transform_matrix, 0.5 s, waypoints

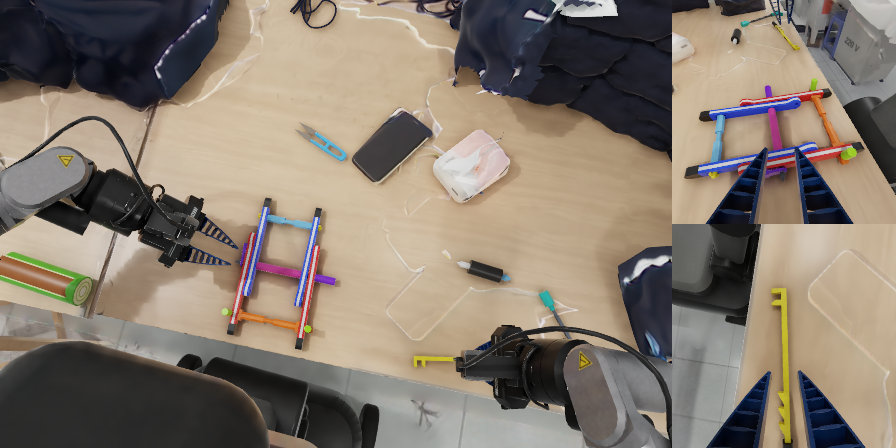R 205 -371 53, -8 33 -94, 97 23 0, 26. L 270 97 89, -11 -86 -49, -99 12 2, 26. Camera 189 -120 911, 21 6 -98, 26 -97 0
right matrix: -0.218 0.973 -0.082 0.205 0.915 0.233 0.329 -0.371 0.339 -0.004 -0.941 0.053; gripper: 0.026
left matrix: -0.044 -0.992 -0.115 0.270 -0.491 0.122 -0.862 0.097 0.870 0.018 -0.493 0.089; gripper: 0.026

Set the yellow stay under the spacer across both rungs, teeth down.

right matrix: -0.218 0.972 -0.081 0.206 0.915 0.233 0.329 -0.370 0.339 -0.003 -0.941 0.017; gripper: 0.025
left matrix: -0.044 -0.992 -0.114 0.271 -0.493 0.121 -0.862 0.096 0.869 0.018 -0.495 0.089; gripper: 0.027
